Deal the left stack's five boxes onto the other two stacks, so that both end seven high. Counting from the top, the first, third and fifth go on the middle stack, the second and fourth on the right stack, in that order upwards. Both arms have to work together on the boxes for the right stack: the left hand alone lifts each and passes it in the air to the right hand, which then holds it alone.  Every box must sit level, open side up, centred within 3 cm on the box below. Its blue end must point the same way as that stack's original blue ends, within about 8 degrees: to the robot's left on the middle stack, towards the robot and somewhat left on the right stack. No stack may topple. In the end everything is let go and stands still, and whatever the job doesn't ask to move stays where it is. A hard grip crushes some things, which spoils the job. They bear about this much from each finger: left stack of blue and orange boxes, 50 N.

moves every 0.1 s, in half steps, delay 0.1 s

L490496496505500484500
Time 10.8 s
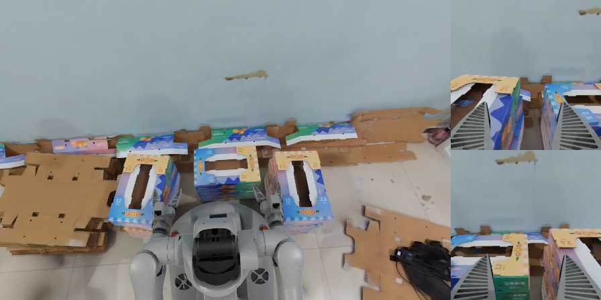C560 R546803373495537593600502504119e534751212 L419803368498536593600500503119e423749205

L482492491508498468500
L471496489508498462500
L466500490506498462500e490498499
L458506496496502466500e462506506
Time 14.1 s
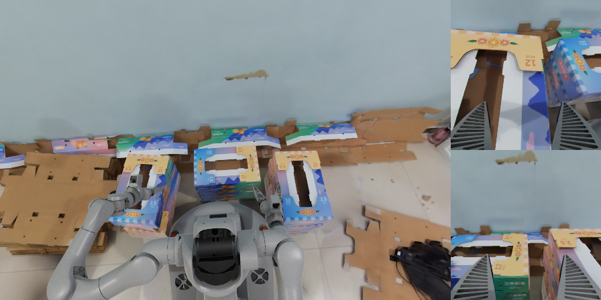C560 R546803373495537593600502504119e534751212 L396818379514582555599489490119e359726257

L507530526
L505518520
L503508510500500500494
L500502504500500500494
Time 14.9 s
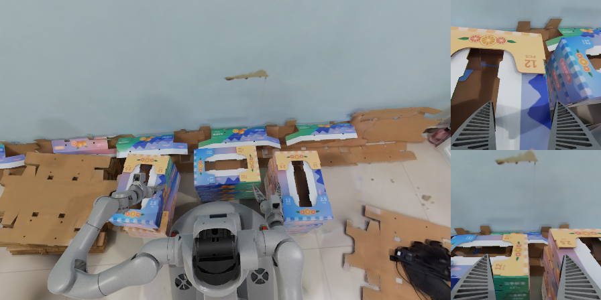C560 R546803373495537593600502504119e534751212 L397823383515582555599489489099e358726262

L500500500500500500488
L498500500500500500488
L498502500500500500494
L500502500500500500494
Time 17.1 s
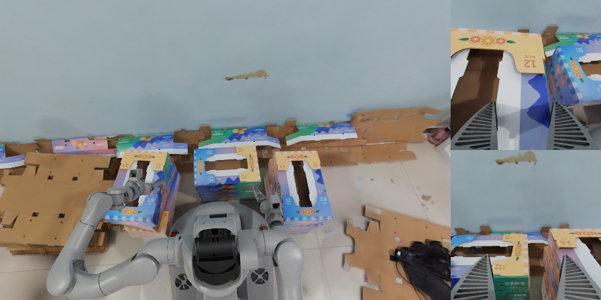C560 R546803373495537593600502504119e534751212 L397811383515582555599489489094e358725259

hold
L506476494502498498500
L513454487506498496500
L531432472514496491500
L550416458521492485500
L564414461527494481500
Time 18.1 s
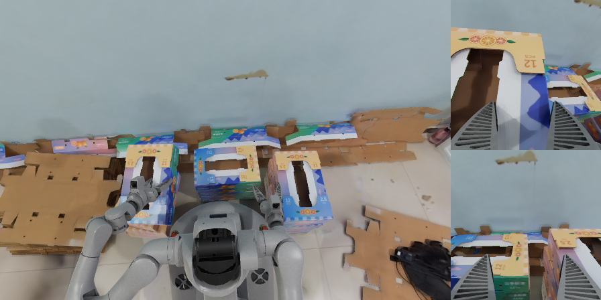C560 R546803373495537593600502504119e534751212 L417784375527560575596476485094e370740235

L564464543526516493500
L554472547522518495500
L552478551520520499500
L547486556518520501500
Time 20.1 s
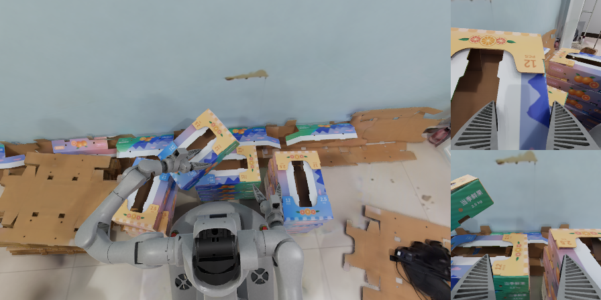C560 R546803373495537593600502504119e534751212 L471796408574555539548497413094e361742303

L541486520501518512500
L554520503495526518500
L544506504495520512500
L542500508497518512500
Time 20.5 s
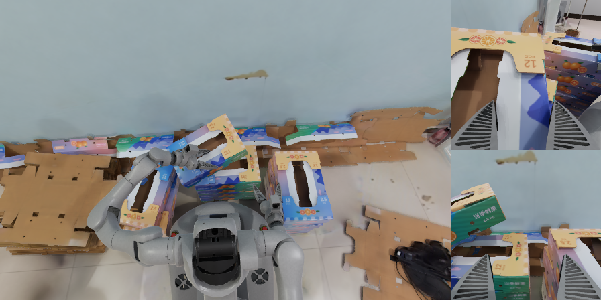C560 R546803373495537593600502504119e534751212 L478798408573562528537499407094e366743318

L548528494491522518500
L544514496493518514500
L542510500495518514500
L547534490491522518500
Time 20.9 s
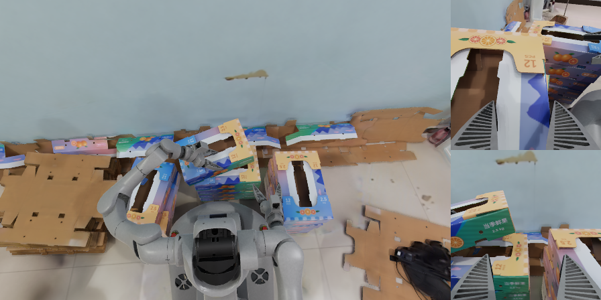C560 R546803373495537593600502504119e534751212 L487804406568572513523496403094e375740333

L544526492493518514500
L540524496495514512500
L532536492493514512500
L531534490494512510500
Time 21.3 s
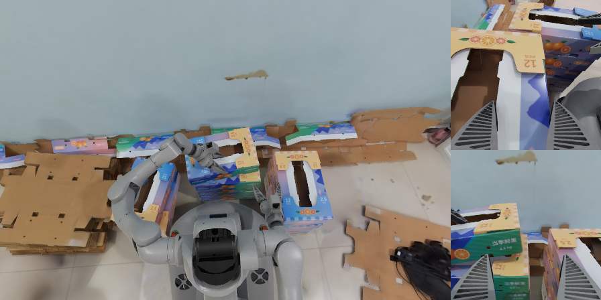C560 R546803373495537593600502504119e534751212 L495812403561579501512492401094e384738344

L526526495496510508500
L522522495498508506500
L514518499500506504500
L508518498
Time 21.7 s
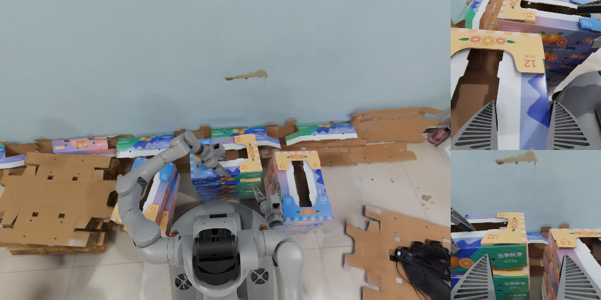C560 R546803373495537593600502504119e534751212 L499816402558582496507490401094e391737349

L504518498498502502500
L502518498
L502516498
L502514500
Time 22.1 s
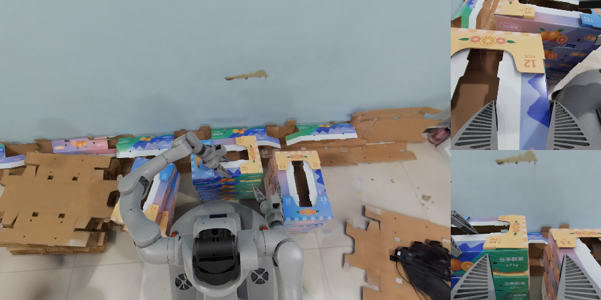C560 R546803373495537593600502504119e534751212 L499819402557582495507489401094e392737350

L502516498500502502500
L502516498e506494504
L502512498
L500502504
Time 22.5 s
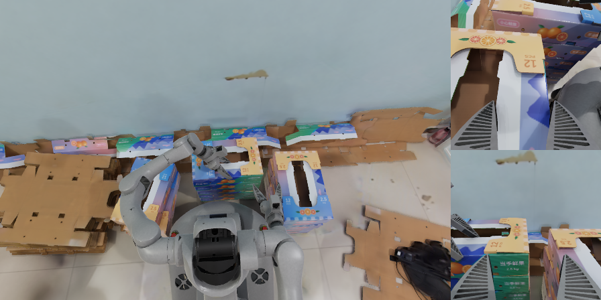C560 R546803373495537593600502504119e534751212 L500821401556582494506489401094e393737350

L498502504
L498502502
hold
hold
hold
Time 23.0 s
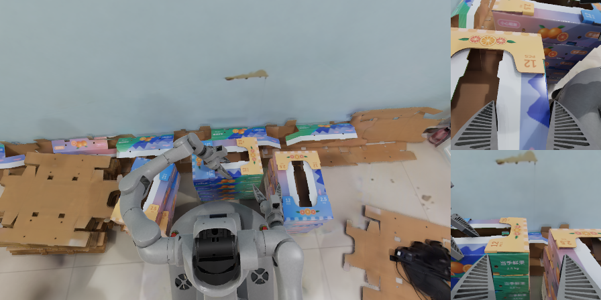C560 R546803373495537593600502504119e534751212 L500821402556582495506489401094e393737350

hold
hold
L498502500500500500526
L500500500500500500526
L500502498500500500518
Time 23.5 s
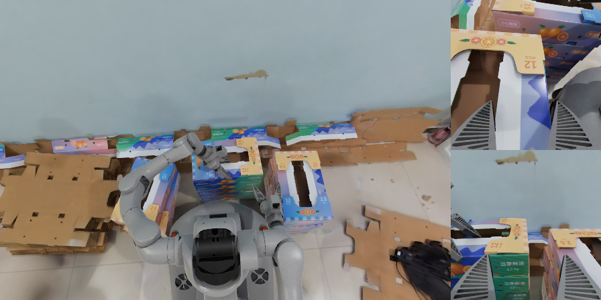C560 R546803373495537593600502504119e534751212 L500821402556582495506490401116e393737350

L500502498
hold
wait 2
L480482501500496498500
L460462502500492494500
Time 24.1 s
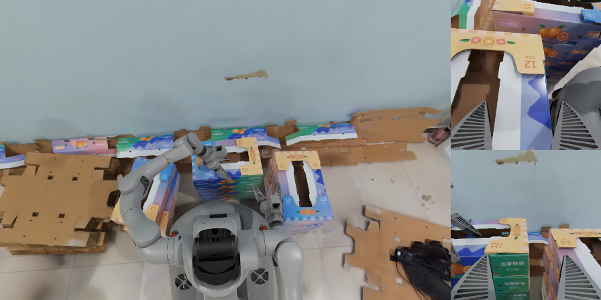C560 R546803373495537593600502504119e534751212 L499821402557582495506490401118e391737349

L440460503503482490500
L430468500503476488500
L438486495501480490500
L436492495501476490500
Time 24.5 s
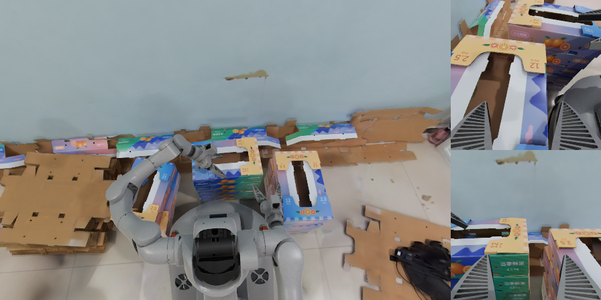C560 R546803373495537593600502504119e534751212 L488811403564577505518491402118e378738338

L432488497501468486500
L446504491498478492500
L447514487498478494500
L444492497501470488500
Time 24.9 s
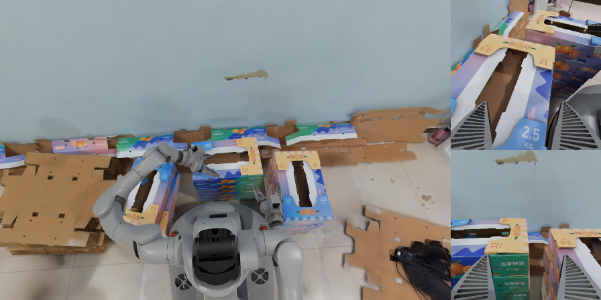C560 R546803373495537593600502504119e534751212 L479808403568572516533490406118e369740325

L430500494499464490500
L428508492498464494500
L430510494496464496500e476510419
L434512495494462498500e486516427
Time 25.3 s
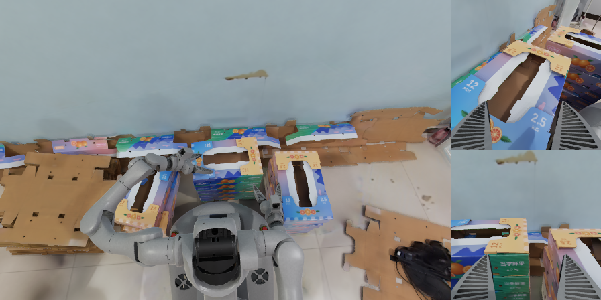C560 R546803373495537593600502504119e534751212 L467803406567566535554489417118e362740309

L439528483488462501500
L437526483488464505500
L431524484488464507500
L427526482488466509500
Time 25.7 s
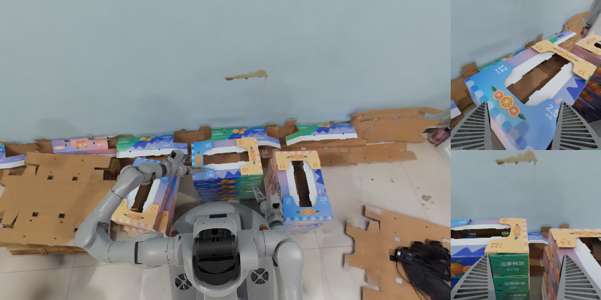C560 R546803373495537593600502504119e534751212 L452804405553569550577486438118e359741298

L455524484492480508500
L457522482492486508500
L443518477490482507500
L435522477490480507500
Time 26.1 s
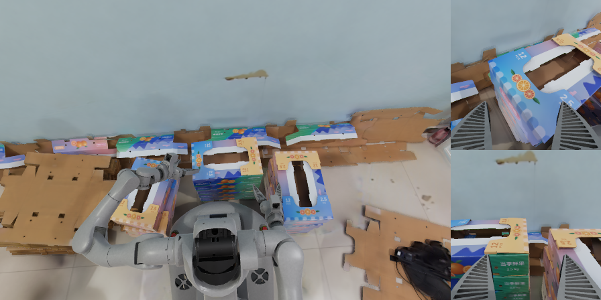C560 R546803373495537593600502504119e534751212 L441807403542574553586487451118e359740292

L437530469490482507500
L438532463490486505500
L438534459488488505500
L462530468490492503500
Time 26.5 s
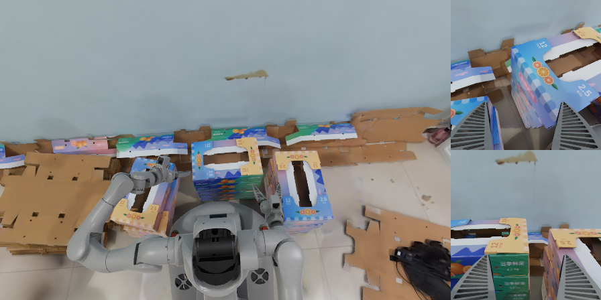C560 R546803373495537593600502504119e534751212 L430810398533578553591488460118e358738287

L459526470492492502500
L448524467492492502500
L438536457490490503500
L461526470494494502500e500488470
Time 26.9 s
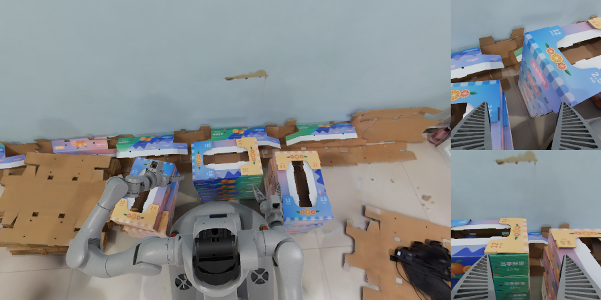C560 R546803373495537593600502504119e534751212 L419814392528581551594489467118e358739280

L461528470494494502500e498482468
L450530463492494502500
L438536455490492501500
L462526468492494500500e499486472
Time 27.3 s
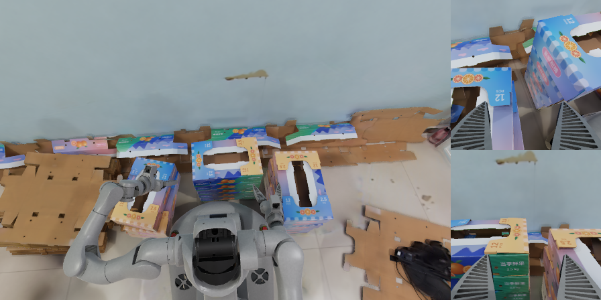C560 R546803373495537593600502504119e534751212 L409819386524584549595489471118e358738273

L463526470494496500500e499476474
L450532465494496502500
L448538459492494502500
L464528468492494500500e501482480
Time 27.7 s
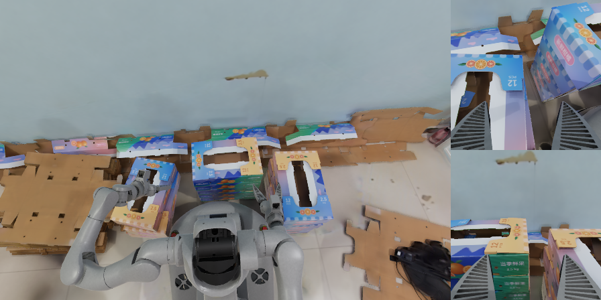C560 R546803373495537593600502504119e534751212 L400823381522586547596489475118e358737267

L471526481494496500500e497470488
L475532483
L477528487496498502500
L482520493e498480496
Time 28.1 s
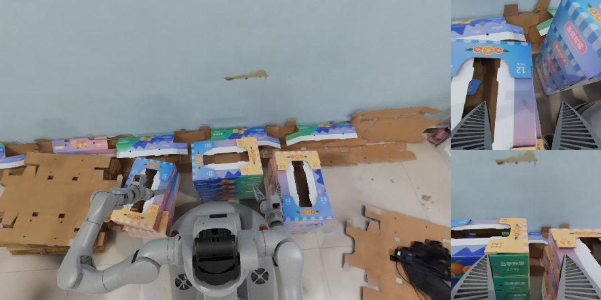C560 R546803373495537593600502504119e534751212 L396828377521587544597489477118e358734265

L484516495e498476498
L486516491
L488514493498498500500
L490508497
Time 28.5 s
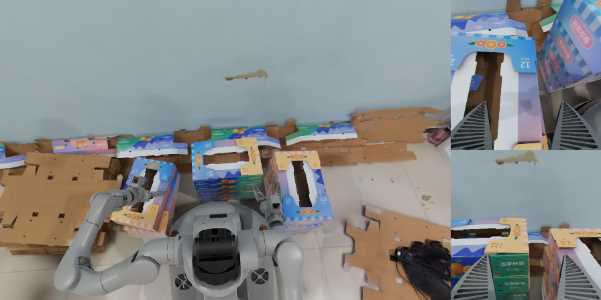C560 R546803373495537593600502504119e534751212 L393831376520587544597489477118e358732264

L490508497
L490510497e498486502
L490510497e498484504
L492510496
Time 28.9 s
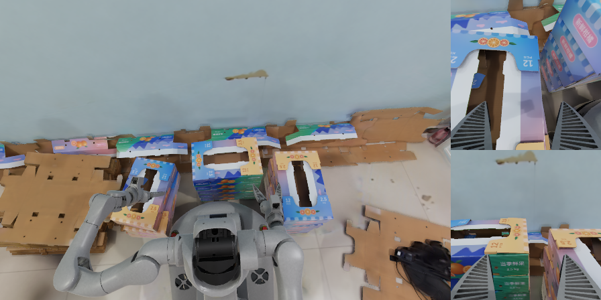C560 R546803373495537593600502504119e534751212 L392832376520587544597489478118e358731264

L494504498
L496500502
L496498504
L496498504
L496498504
L498498502
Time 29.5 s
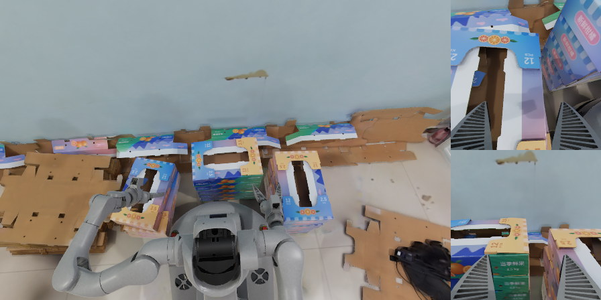C560 R546803373495537593600502504119e534751212 L392833376520588544597488478118e358730265

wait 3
L507526516498498500500
L512550531
L509532528
L505522526
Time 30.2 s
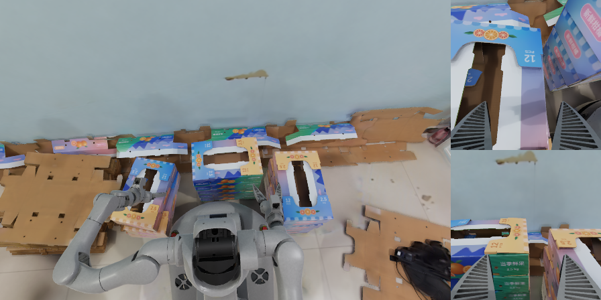C560 R546803373495537593600502504119e534751212 L393839379520588543597488479118e357730270

L509536522e500516530
L507532522e501524526
L500508532
L497500522504498502494
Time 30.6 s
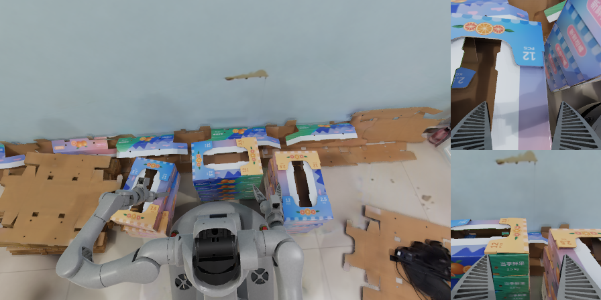C560 R546803373495537593600502504119e534751212 L395846382520588543597488479118e357732275

L497498510502498502494
L502498502500498500488
L504500500500500500488
L504500500500500500488
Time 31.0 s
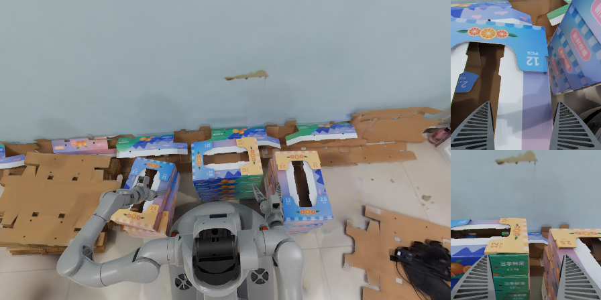C560 R546803373495537593600502504119e534751212 L394846383519588544597489480102e357732276

L504500500500500500488
L502500500500500500488
L500500500500500500488
L500500500500500500494
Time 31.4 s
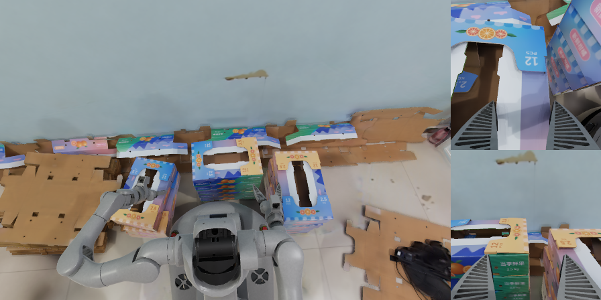C560 R546803373495537593600502504119e534751212 L394846383519588544597489480094e357732276

L500500500500500500494
L500500500500500500494
L500500500500500500504
L500492500
L500484500
